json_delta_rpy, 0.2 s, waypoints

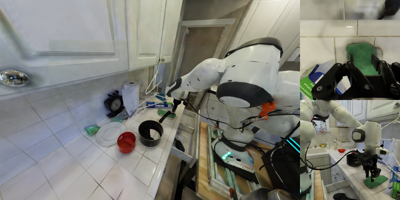R 409 -168 52, 0 -1 -100, -2 100 -1, 46. Camera 321 561 584, 39 -76 -51, -87 -49 7

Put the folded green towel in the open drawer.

{"arm": {"position": {"x": 24.0, "y": -11.9, "z": 0.1}, "rotation": {"roll": 0.7, "pitch": 0.8, "yaw": 4.5}}}
